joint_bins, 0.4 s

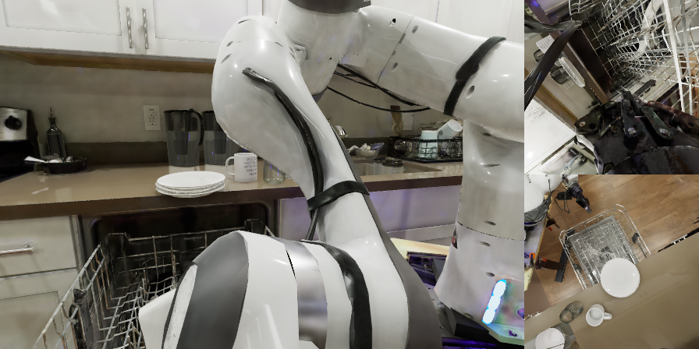R joints 2 65 57 -124 -109 62 104, 437 252 -62, 71 -63 -31, 15 57 -81, 0. Camera 184 526 224, 39 -90 -21, -92 -40 0

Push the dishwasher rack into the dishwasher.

133 140 126 143 132 147 96 0
